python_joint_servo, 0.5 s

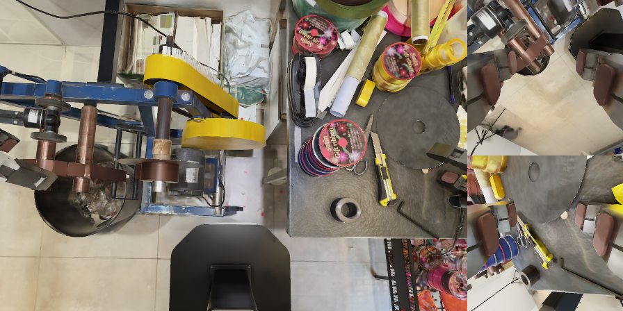R joints 44 -5 107 95 -50 39 14, 452 -498 55, 44 48 -76, -51 -56 -65, 101. L joints -149 -74 114 -106 -70 148 -23, 440 426 160, -8 -3 -100, -67 -74 8, 102. Camera 364 19 838, 13 -2 -99, 0 -100 2
right.servo_j([0.764, -0.084, 1.868, 1.661, -0.881, 0.679, 0.239])
right.gripper.move(0.101)
left.servo_j([-2.608, -1.295, 1.984, -1.850, -1.221, 2.582, -0.398])
left.gripper.move(0.102)

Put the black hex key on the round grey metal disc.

right.servo_j([0.857, -0.279, 1.901, 1.658, -0.940, 0.796, -0.119])
left.servo_j([-2.608, -1.300, 1.986, -1.851, -1.222, 2.581, -0.404])
